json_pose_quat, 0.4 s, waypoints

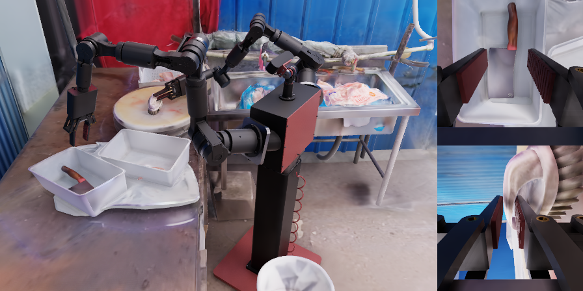R 528 165 154, 27 96 -11, -5 -9 -99, 14. L 413 685 231, 26 11 -96, 1 -99 -11, 48. Camera -680 1331 1002, 48 -67 -56, -81 -59 0
{"right": {"position": [0.528, 0.165, 0.154], "rotation": [0.663, -0.735, 0.112, -0.085], "gripper": 0.014}, "left": {"position": [0.413, 0.685, 0.231], "rotation": [0.055, -0.990, 0.003, -0.132], "gripper": 0.048}}

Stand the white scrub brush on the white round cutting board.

{"right": {"position": [0.526, 0.162, 0.156], "rotation": [0.666, -0.733, 0.113, -0.085], "gripper": 0.032}, "left": {"rotation": [0.052, -0.989, 0.002, -0.136], "gripper": 0.049}}
